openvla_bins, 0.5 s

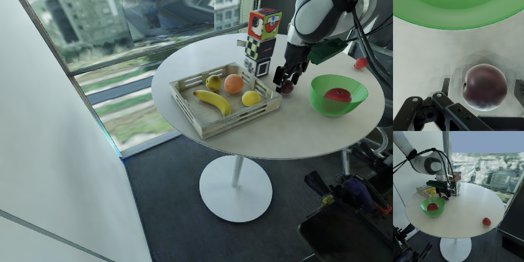R 333 -162 699, 7 68 73, -83 45 -34, 80. Camera 449, -7 -68 -73

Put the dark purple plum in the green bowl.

128 128 128 128 128 128 116
